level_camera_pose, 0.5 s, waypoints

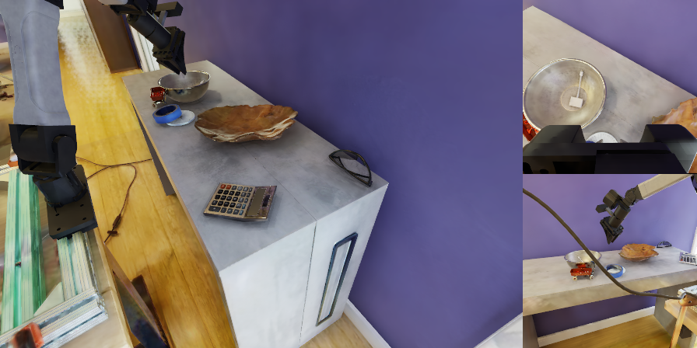R -272 281 868, 39 75 54, 87 -12 -47, 26. Camera 433, -2 64 77, 100 4 0
R432570467539575554587488453026

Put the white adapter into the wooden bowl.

R420576488541576551580497440026
